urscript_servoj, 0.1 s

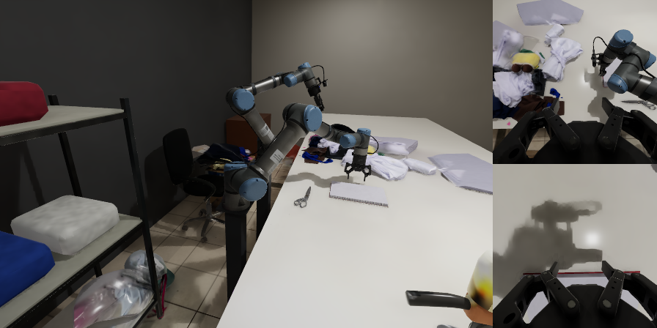R joints -42 -137 -68 -65 90 -41, 618 168 29, 0 0 -100, 100 -5 0, 88. L joints -46 -53 -111 -84 71 41, 373 359 420, 48 0 -88, -2 -100 -1, 88. Camera 418 -1400 665, -29 89 -35, 95 31 0
servoj([-0.7396, -2.3885, -1.1816, -1.1380, 1.5763, -0.7115]) # right
rq_move(0) # right
servoj([-0.8021, -0.9324, -1.9316, -1.4738, 1.2358, 0.7155]) # left
rq_move(0) # left

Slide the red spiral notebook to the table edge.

servoj([-0.7397, -2.3911, -1.1847, -1.1363, 1.5762, -0.7119]) # right
